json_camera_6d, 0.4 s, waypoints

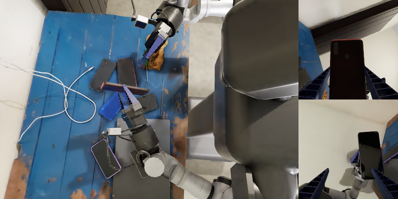R -21 -131 657, -53 77 -36, -33 20 92, 95. L -100 -34 688, -47 -88 -1, 37 -19 -91, 76. Camera 917, 1 -22 -97
{"right": {"position": [-0.021, -0.131, 0.657], "rotation": [-0.777, -0.612, -0.149, -0.333, 0.198, 0.922], "gripper": 0.095}, "left": {"position": [-0.100, -0.034, 0.688], "rotation": [-0.800, 0.432, -0.415, 0.371, -0.186, -0.910], "gripper": 0.076}}

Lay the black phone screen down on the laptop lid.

{"right": {"position": [-0.014, -0.146, 0.631], "rotation": [-0.773, -0.613, -0.164, -0.345, 0.188, 0.919], "gripper": 0.096}, "left": {"position": [-0.099, -0.034, 0.688], "rotation": [-0.800, 0.430, -0.418, 0.375, -0.187, -0.908], "gripper": 0.035}}
